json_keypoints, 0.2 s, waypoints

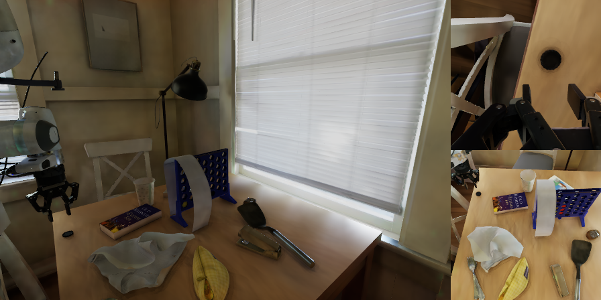R 274 346 89, 2 -5 -100, 99 13 1, 45. Camera 181 -517 461, 69 69 -23, 70 -71 -1
{"arm": {"points": [272.0, 352.1, 208.9, 241.5, 342.1, 88.8, 306.4, 350.6, 89.4]}}

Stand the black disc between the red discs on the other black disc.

{"arm": {"points": [284.4, 380.3, 172.1, 252.7, 363.9, 53.1, 317.2, 370.3, 52.6]}}
